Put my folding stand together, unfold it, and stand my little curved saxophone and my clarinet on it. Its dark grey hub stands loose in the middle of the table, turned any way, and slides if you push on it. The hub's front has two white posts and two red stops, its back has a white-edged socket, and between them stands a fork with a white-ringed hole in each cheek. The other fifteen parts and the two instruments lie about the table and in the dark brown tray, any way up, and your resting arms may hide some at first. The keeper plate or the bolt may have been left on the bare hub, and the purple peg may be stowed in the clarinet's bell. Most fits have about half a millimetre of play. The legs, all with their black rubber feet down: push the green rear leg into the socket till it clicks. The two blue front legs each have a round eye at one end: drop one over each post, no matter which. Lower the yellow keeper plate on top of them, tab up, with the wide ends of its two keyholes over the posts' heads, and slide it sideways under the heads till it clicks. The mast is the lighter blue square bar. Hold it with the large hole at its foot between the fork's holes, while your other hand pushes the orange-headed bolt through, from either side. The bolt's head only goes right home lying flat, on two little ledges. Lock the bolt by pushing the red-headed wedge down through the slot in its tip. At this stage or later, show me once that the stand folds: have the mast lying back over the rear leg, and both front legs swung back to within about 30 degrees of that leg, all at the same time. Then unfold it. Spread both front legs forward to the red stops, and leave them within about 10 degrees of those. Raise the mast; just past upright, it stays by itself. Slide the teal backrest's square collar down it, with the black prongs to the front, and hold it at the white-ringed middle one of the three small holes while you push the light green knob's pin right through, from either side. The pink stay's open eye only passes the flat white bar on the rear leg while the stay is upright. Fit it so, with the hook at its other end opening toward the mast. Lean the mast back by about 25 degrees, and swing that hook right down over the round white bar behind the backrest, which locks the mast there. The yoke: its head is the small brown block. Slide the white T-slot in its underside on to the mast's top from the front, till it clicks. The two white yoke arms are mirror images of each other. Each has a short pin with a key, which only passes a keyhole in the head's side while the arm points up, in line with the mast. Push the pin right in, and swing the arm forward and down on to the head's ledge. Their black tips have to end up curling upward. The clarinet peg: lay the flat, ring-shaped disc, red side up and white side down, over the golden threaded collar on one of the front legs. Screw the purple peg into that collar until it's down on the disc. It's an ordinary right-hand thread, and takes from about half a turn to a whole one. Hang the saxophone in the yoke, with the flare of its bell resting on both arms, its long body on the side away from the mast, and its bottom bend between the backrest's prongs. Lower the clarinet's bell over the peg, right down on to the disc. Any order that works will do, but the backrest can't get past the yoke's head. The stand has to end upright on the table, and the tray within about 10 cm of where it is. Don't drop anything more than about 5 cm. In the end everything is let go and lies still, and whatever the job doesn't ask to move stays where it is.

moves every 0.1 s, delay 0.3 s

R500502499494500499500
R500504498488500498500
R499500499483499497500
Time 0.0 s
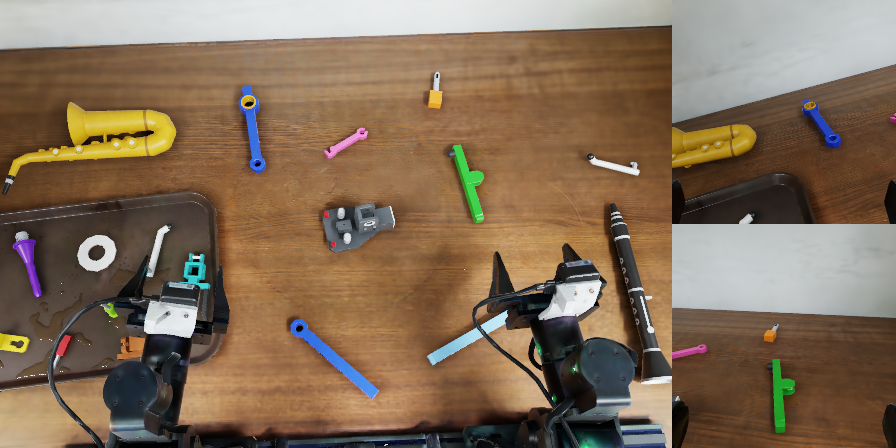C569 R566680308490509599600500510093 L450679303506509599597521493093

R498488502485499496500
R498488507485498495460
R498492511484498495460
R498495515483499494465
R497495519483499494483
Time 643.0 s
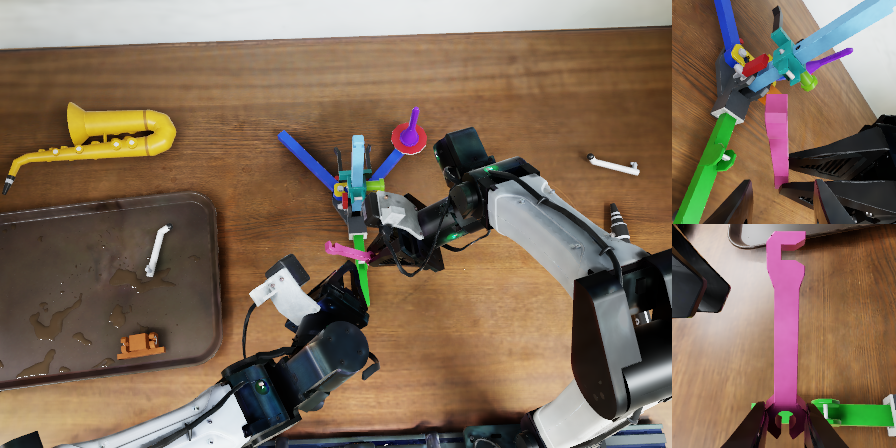C569 R513696310423561482492519598019 L504686304526542587556420522029

L503507511
L502507510499503502500
L502507509499503503500
L502505507499503502500
L503504507499503502500
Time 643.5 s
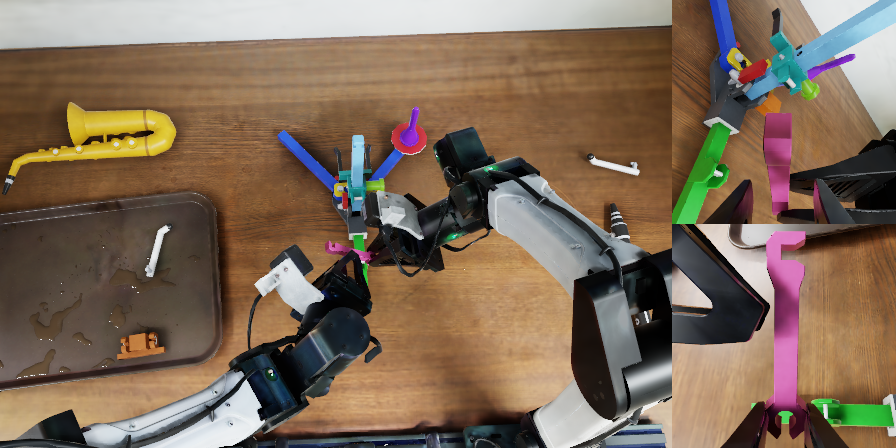C569 R513696310423561482492519598019 L505689309525541588555419522029

L503503509
L503503508
L503500506
L503497505
L503497505
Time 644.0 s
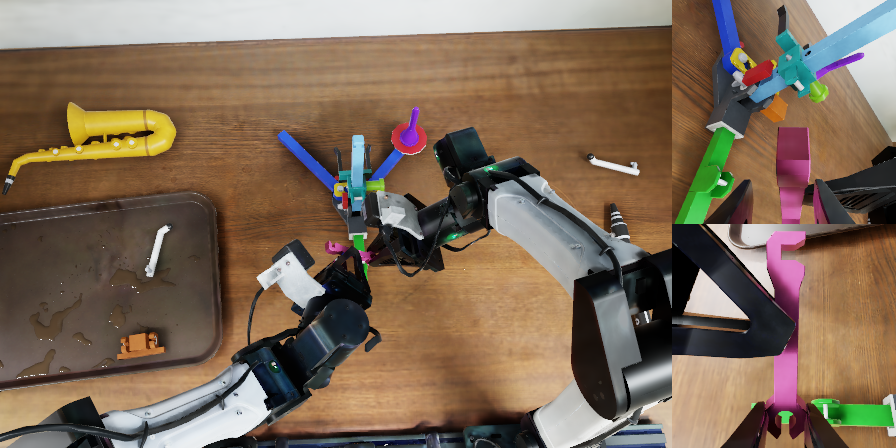C569 R513696310423561482492519598019 L505691311525542587556420522029

L503497505
L503496505
L503496504
L503495503
L503495503
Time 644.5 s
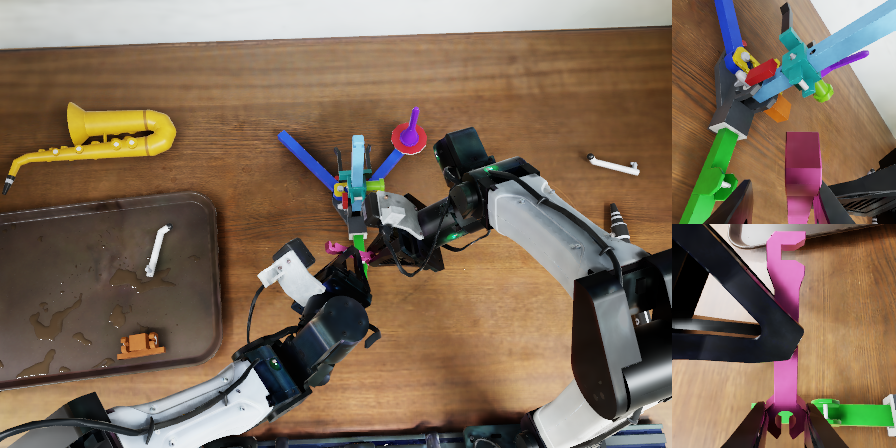C569 R513696310423561482492519598019 L505692311525543587557421522029

L503494502
L502496502
L501498501
hold
hold
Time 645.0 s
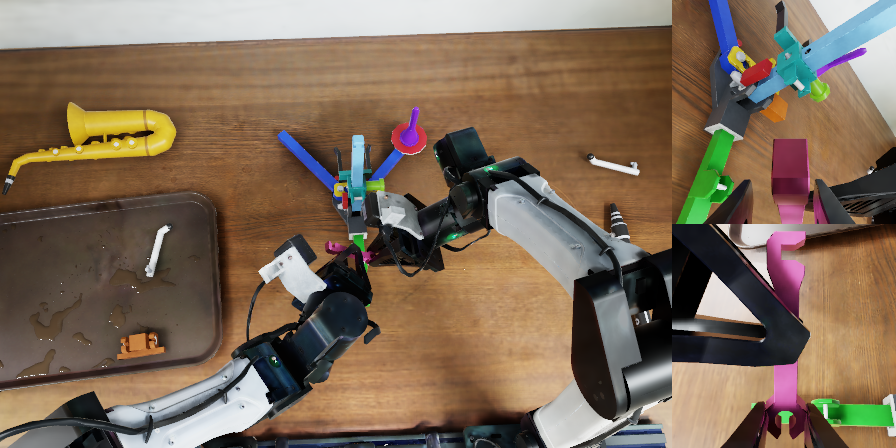C569 R513696310423561482492519598019 L506692312527543586557421521029

L500499500500499500471
L500500500500499500471
L499500500500499500491
L499500500500499500491
L499500500500499500491
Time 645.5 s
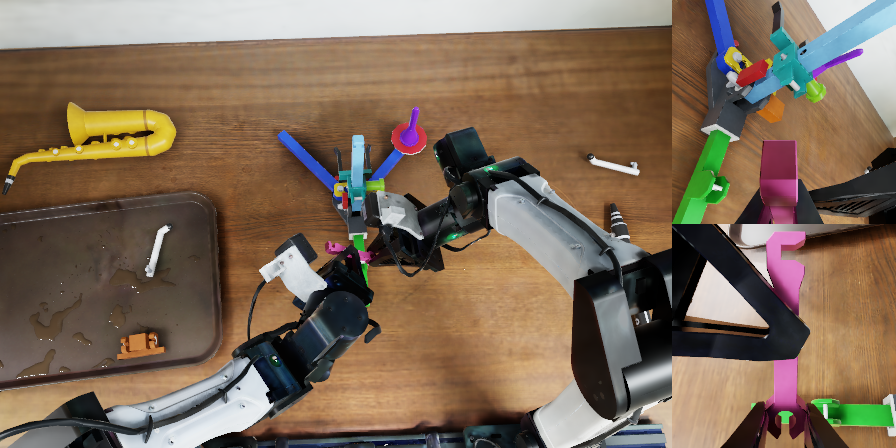C569 R513696310423561482492519598019 L506691312527542587557421521010

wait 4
R500500500500500500515
R500500499500500500515
R500500500500500500511
hold
hold
L501501499
